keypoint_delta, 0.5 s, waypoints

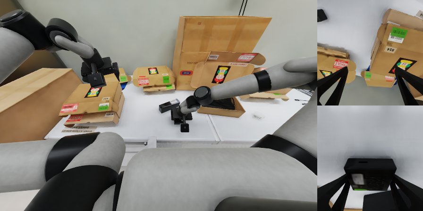R 131 472 337, 1 97 22, -100 1 1, 71. L -234 217 366, -1 96 27, -94 8 -34, 89. Base. Camera 488, 0 72 70, 100 0 0

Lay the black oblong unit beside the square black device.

R500500505519500498481500498 L499500500500501502501500501 B500500501
